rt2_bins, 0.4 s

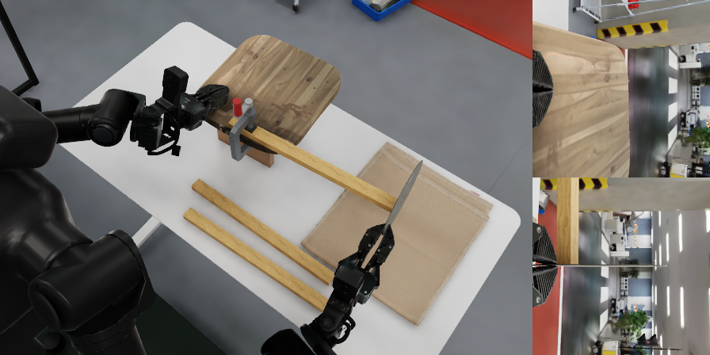R 514 -446 211, 99 11 2, 11 -99 0, 2. L 590 76 210, 94 0 -33, 0 -100 1, 0. Camera -68 -611 1270, 41 35 -84, 64 -77 -1

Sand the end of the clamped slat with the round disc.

0 129 128 89 128 128 128 255 128 128 128 128 128 128 255
